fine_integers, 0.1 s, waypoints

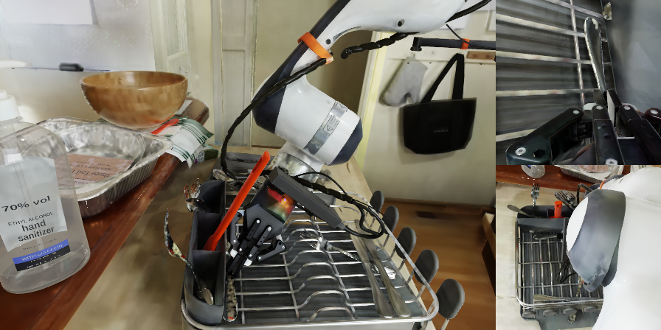R 585 225 64, 27 68 -68, 76 28 59, 10. Camera 405 600 472, 35 -82 -45, -92 -40 3
58466,22476,6379,-13680,-24248,-12115,1035

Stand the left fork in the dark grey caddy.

57185,21483,8165,-13818,-24210,-12020,0
